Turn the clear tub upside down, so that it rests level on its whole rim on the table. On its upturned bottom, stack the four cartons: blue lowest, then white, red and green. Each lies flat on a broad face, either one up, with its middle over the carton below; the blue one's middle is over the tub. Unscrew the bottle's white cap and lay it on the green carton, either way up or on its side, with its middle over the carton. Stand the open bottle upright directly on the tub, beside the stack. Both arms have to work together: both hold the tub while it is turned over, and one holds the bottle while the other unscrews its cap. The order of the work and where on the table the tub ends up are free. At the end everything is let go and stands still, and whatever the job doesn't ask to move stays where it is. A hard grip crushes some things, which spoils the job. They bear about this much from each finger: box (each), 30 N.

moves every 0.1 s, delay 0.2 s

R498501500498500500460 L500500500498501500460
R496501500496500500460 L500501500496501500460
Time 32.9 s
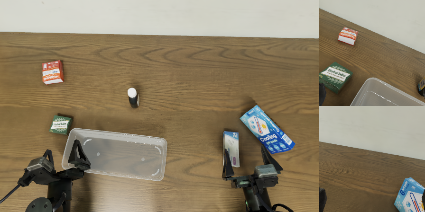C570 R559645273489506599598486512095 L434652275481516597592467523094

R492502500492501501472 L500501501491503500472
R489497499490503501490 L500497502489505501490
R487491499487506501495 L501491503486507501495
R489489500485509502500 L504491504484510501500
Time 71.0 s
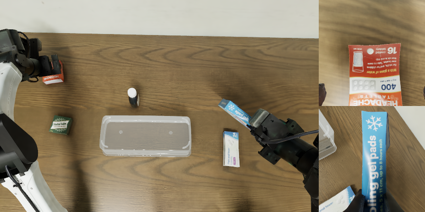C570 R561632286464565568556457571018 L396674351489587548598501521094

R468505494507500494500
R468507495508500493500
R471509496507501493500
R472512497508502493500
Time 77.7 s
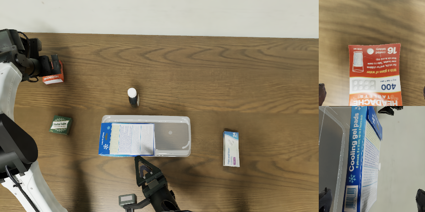C570 R491654264448524582492403524082 L396674351489587548598501521094

R537472505489513515500
R535469508489514517500
R536466510489516518500
R530468509491514518500
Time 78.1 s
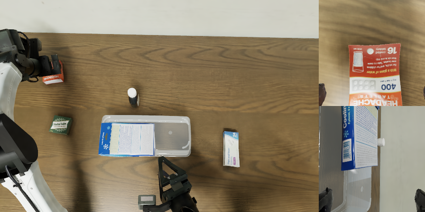C570 R504650262456533584498407536081 L396674351489587548598501521094

R531470509491514519500
R535475509489515518500
R526477507492512516500
R525477506491512518500
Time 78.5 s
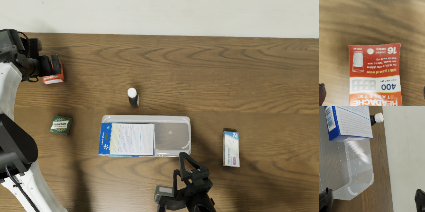C570 R518646264468541585514413547081 L396674351489587548598501521094

R531483506489513517500
R522483505493510516500
R519484505493510517500
R524489505490512516500
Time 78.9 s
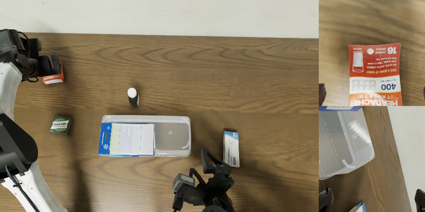C570 R530644265478548585530421553081 L396674351489587548598501521094

R531493507489515517500
R529492507490515519500
R526496506490515519500
R524498506490515519500
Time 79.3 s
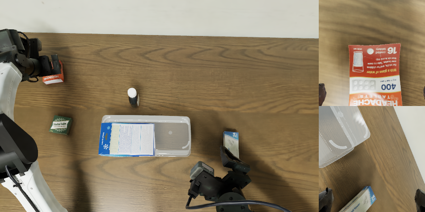C570 R539645266486556582545430555081 L396674351489587548598501521094

R521500506491515519500
R518503506491515518500
R515506507491515517500
R515508507491516517500
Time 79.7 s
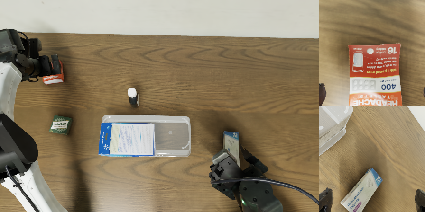C570 R551648267495563577567445550081 L396674351489587548598501521094

R515509508492517517500
R514510509493517517500
R511513509493518517500
R509515510494518517500
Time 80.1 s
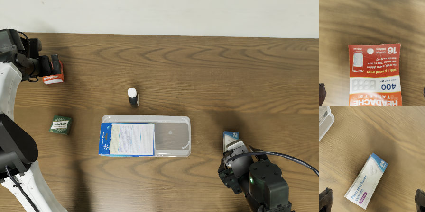C570 R559655269502574568584463538081 L396674351489587548598501521094

R507518511495519516500
R506522510494520516500
R503516506496515512500
R503515504497514511500
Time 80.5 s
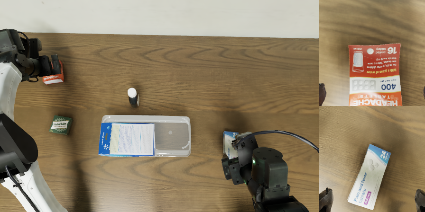C570 R562663271504580559595478523081 L396674351489587548598501521094

R503513506498513510500
R504515505497513509500
R503511503497510508500
R503508503499509507500
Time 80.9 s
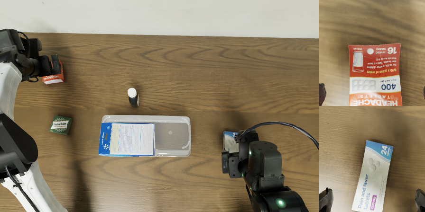C570 R563668273505584554599488510081 L396674351489587548598501521094

R502507505500508506500
R502508504499507506500
R503508503498507506500
R502505503499506505500
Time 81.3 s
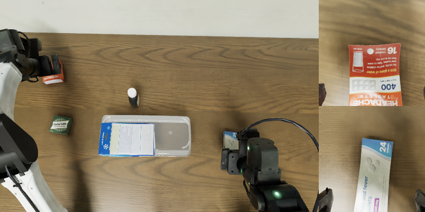C570 R564672274506586551600493501081 L396674351489587548598501521094

R501504504500505505500
R502504505501505505500
R502502504501504504500
R501501502501503503500
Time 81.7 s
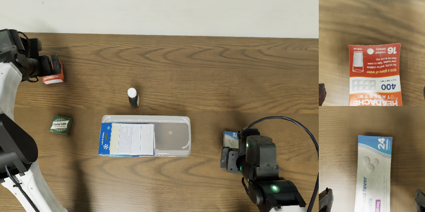C570 R564674274506588548600496495081 L396674351489587548598501521094

hold
hold
hold
R500503503
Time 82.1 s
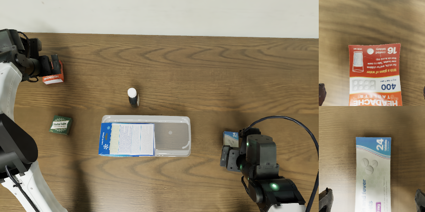C570 R564675275506588548600498492081 L396674351489587548598501521094

R501507505
R501515506
R502521507
R502524505
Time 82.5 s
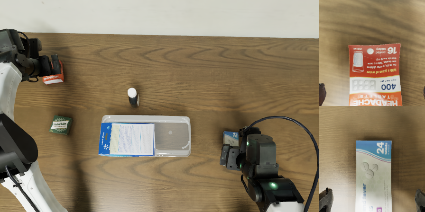C570 R564676276505587549600499492081 L396674351489587548598501521094

R501524503
R501521501
R501519500
R501514500
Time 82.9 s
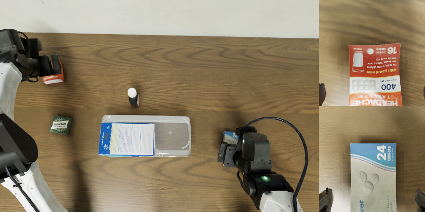C570 R565684278505587549600500491081 L396674351489587548598501521094

R501510499
R501505500500498500495
R501502500500498500495
R500500501500498500491
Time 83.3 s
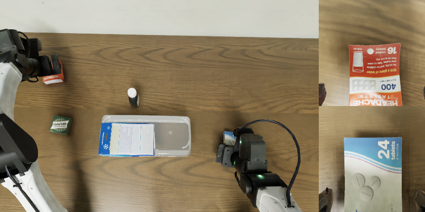C570 R565688278505587549600500491081 L396674351489587548598501521094

R500500501500498500491
R500500500500498499491
R500499501500499499491
R500499501500499499491
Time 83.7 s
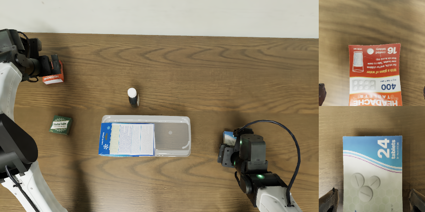C570 R565689278504587548600500491068 L396674351489587548598501521094

R500499501501499500491
R500499501500499500491
R500499501500500500491
R500499500500500500491
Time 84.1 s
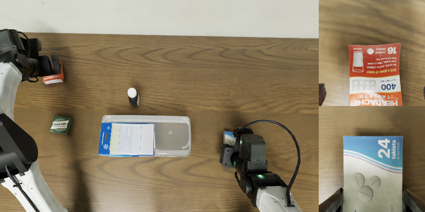C570 R565689278504587549600500492055 L396674351489587548598501521094

R500499501500500500491
R500499501500500500491
R500499500500500500491
R500499501500500500491
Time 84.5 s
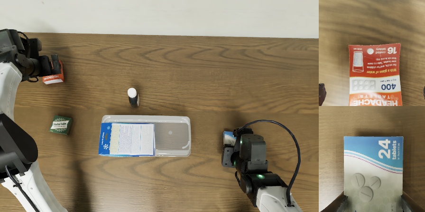C570 R565689278504587549600500492044 L396674351489587548598501521094

R500499501500500500495
R500499501500500500495
R500493499500500500495
R500488498500500500505
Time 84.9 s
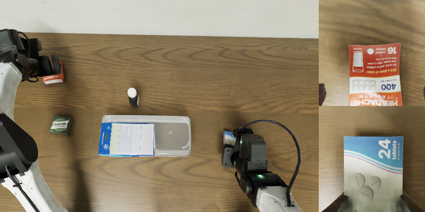C570 R565689278504587549600500492043 L396674351489587548598501521094

R500476497
R500464499503500500500
R499461505506500500500
R499465508507500500500
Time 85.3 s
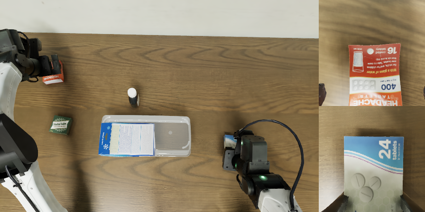C570 R565687274504590543600499492043 L396674351489587548598501521094

R499479507505500500500
R499487506504500501500
R499490506504500501500
R499491506504500500500
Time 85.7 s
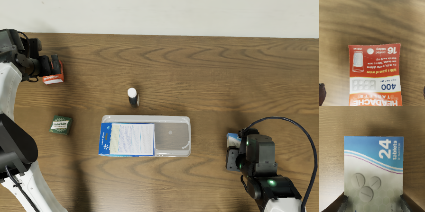C570 R565679275504589546600499492043 L396674351489587548598501521094

R499491506504500500500
R500491505504500500500
R499492505503500500500
R499494504
R499497502
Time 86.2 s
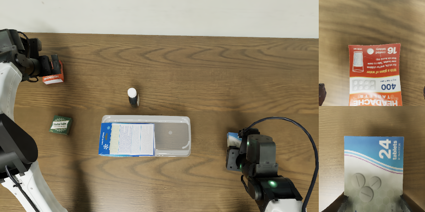C570 R565678275504588548600500492043 L396674351489587548598501521094

hold
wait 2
R498495500
R496490501
R489478504499500501500
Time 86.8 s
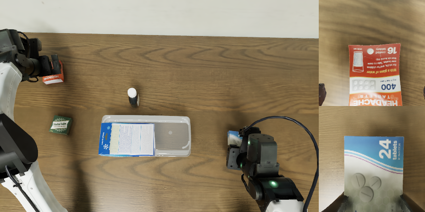C570 R565677276504587549600500492043 L396674351489587548598501521094

R484470506
R476459510500501501500
R472454510500501500500
R465454512500502500500
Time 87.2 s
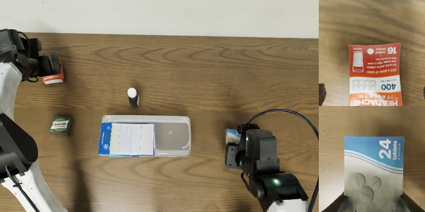C570 R562671276502589546600501495043 L396674351489587548598501521094

R461459512499503500500
R462471510498505499500
R465479510499506499500
R468485509499506498500
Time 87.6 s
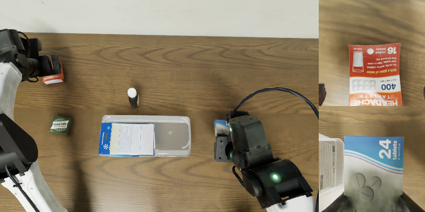C570 R547652280498589546600502500043 L396674351489587548598501521094

R467489507499505498500
R465491507500505498500
R464494506500504498500
R463497506500504497500
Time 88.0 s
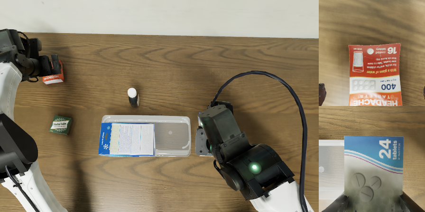C570 R535646282498589545600502500043 L396674351489587548598501521094

R463499506500504497500
R462500505501504497500
R462503504501504497500
R461505503501504497500
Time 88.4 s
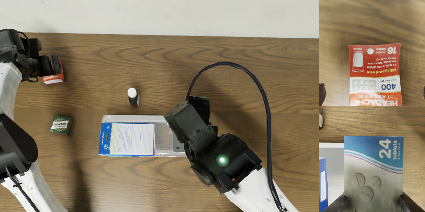C570 R519642284498590544600502501043 L396674351489587548598501521094

R461507504502504497500
R461510503502504497500
R462512502502504497500
R462513501502503497500
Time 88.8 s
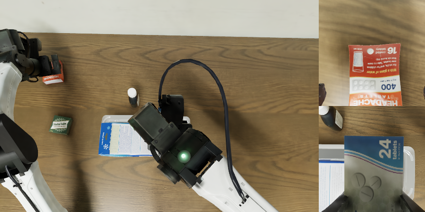C570 R504642284497589545600502502043 L396674351489587548598501521094

R476511501502503497500
R476513501502503497500
R473514501503503497500
R468518500503502496500
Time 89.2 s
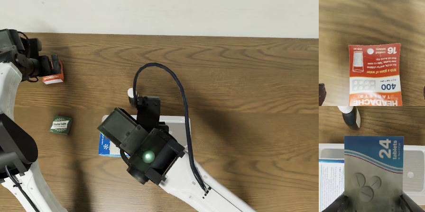C570 R492643284497589546600503502043 L396674351489587548598501521094

R473522499502502496500
R481522501502502496500
R486519503502503496500
R487516503503502497500
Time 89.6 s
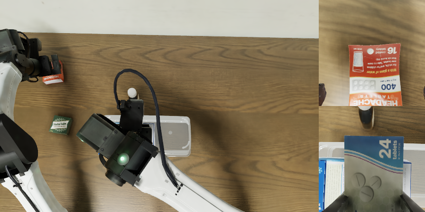C570 R482647284497588547600502503043 L396674351489587548598501521094

R489516503503502498500
R493516503502502498500
R496518503502502497500
R497520502502502496500
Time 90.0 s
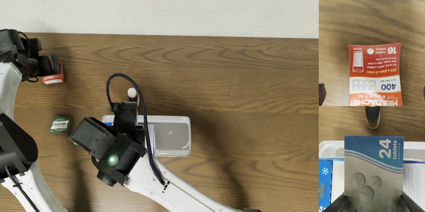C570 R478650284497588548600502502043 L396674351489587548598501521094

R498520501501501496500
R501522500501501495500
R502524500500501495500
R504524499500501494500
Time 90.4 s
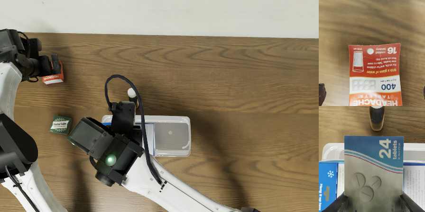C570 R477650285496587549600504502043 L396674351489587548598501521094

R504521499500501494500
R504520500500501494500
R504520500500501494500
R504520500500501494500
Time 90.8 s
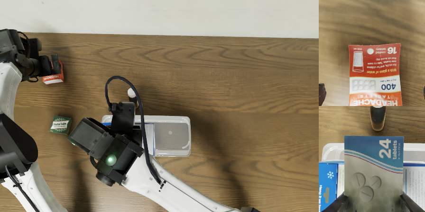C570 R476651285495587549600504502043 L396674351489587548598501521094

R504520499500501494500
R504516499500501495500
R502509500500501497500
R501502501
hold
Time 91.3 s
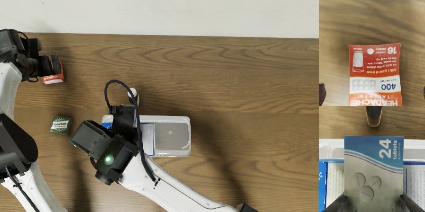C570 R477656284500588548600500501043 L396674351489587548598501521094

hold
hold
hold
R499499500500500500536
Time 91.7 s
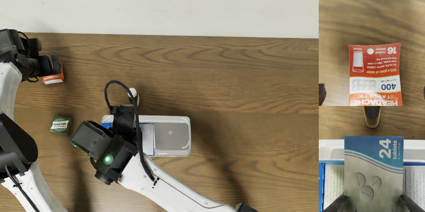C570 R478656285501587549600499501043 L396674351489587548598501521094

R499499500500500500536
R499499500500500500519 L500504501
L500507503500499500500
R499494497 L500515505
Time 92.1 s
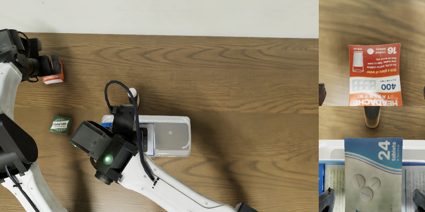C570 R478656285501587549600499500077 L396674351489587548598501521094

R499490495 L499523508501498499500
R499480490 L499531506
R499471488 L501542502497497498500
R498464486502500503500 L502550496494498497500
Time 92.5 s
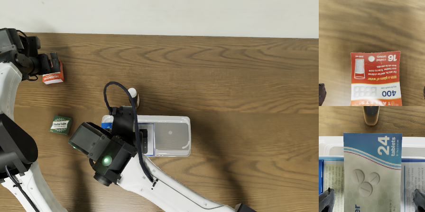C570 R478656283502588548600497501078 L395673354488585552598501521094

R498460485502501504500 L503552494493498497500
R499462488502501505500 L504546494494499497500
R499465492503501506500 L503539494494499498500
R501473497503501505500 L504534494494499498495
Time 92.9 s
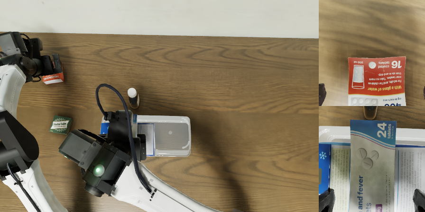C570 R478650278504588547600495502078 L395678355487584553597501522094

R502477498503501504500 L503531495495499498495
R502479499502501504500 L504531495495499498491
R501480500502500505500 L504530495495499498491
R501481500502500505500 L504531494495499498491
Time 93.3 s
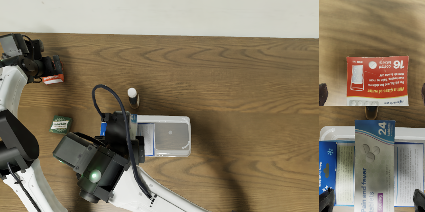C570 R477647276504588547600495501078 L395679355487584552597501523089

R501482500502500504500 L504531494495499498491
R501484500502500504500 L504527494495500498491
R501487500501500503500 L503516497497500498491
R501493500 L502503500499500500491
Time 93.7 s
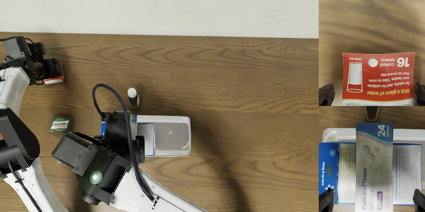C570 R477645276503588548600496501078 L395683355487585551597501523076

L502498501500500500491
L502498501500501500491
R501502500 L501498501500501500491
L500498501500500500491
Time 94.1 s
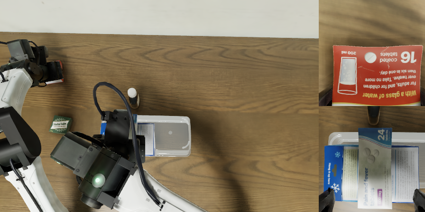C570 R477642276500587549600499501078 L396688354488587548597500524066

L500498501500500500495
L500498501500500500495
L500492500500500500495
L500486499501500500505
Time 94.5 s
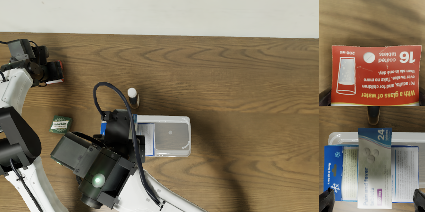C570 R477642276500587549600499501078 L396688354488587548597500523063

L500480498
L500474498
L500470497
L499466499503500501500
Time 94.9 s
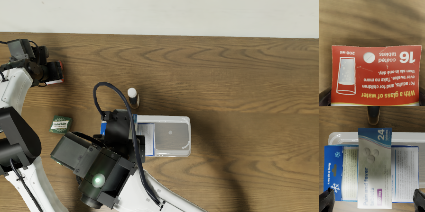C570 R477642276500587549600499501078 L396687353488588547597500523063

L498465501504500501500
L497465504505500502500
L497462505506500502500
L496460505507500503500
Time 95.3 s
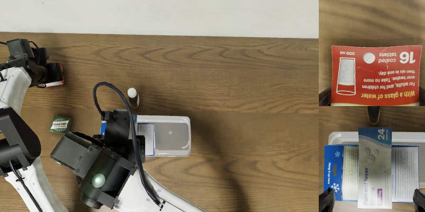C570 R477642276500587549600499501078 L397687350490590543597500524063

L496457506508500503500
L496455506508500503500
L496458506507500503500
L496461506507500503500
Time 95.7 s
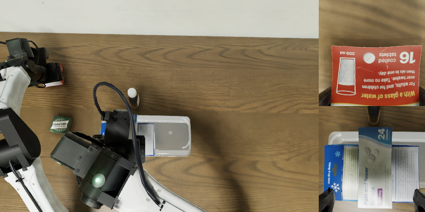C570 R477642276500587549600500501078 L397686350490590542597500524063

L495463508508500503500
L495463508508500503500
L495463508508500503500
L496463508508500503500
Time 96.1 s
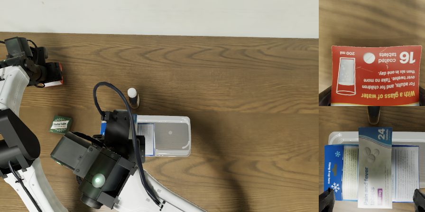C570 R477642276500587549600500501078 L397685349490590542597500524063

L496467507507500503500
L496477505505500502500
L497491503
L498502500
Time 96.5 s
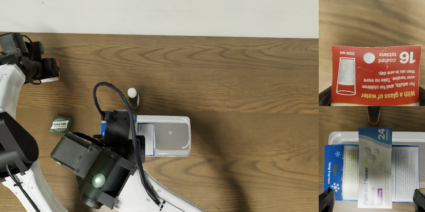C570 R477642276500587549600500501078 L397677351488587547597500524063

L499506499
L499506499
L499505499
L500505499
L500505499
L500505499
L501505499
L501505499
L500505499
R502500499501498500495 L505502497
R505500499502497501495 L510498495
R509498498505493503491 L519490489499501499500
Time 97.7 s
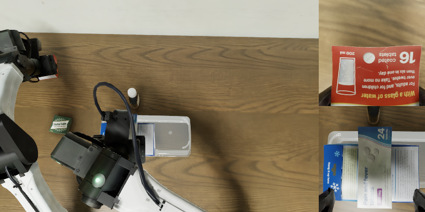C570 R477642276501587548600499501077 L397674352488587549597501524063

R512492498507490505492 L530481485
R516489497508487505495 L538467485501502500500
R517490497508486504500 L540459485
R518494497508486503500 L539461483501501500500
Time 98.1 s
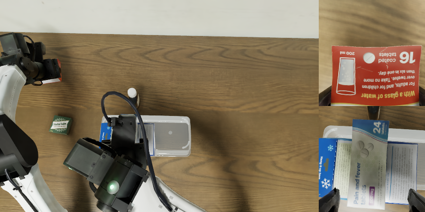C570 R480645274495586552600501508067 L401675348490588546598500522063

R512496500505490501500 L526476485
R512496499505489501500 L524481484
R512497500506488503500 L527483479498499500500
R517497498507486503500 L534477476
